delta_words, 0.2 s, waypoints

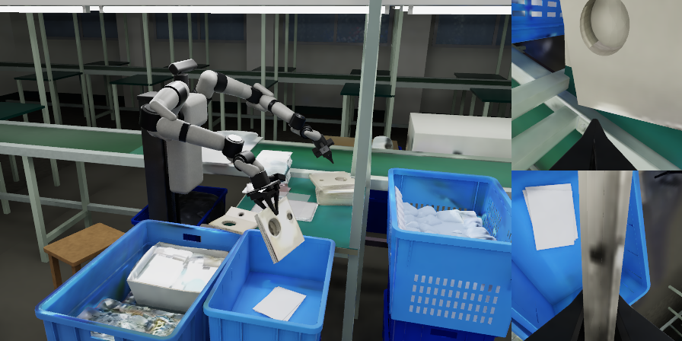R 56 617 1301, 39 88 -27, 73 -47 -50, 16. L 350 669 1953, 54 84 0, -84 54 -3, 0. Camera 812, 0 34 94, 100 0 0

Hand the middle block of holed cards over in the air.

R right 2 down 18 near 3 tipaway 0 close 16 L right 5 down 7 away 16 tipaway 1 ccw 1
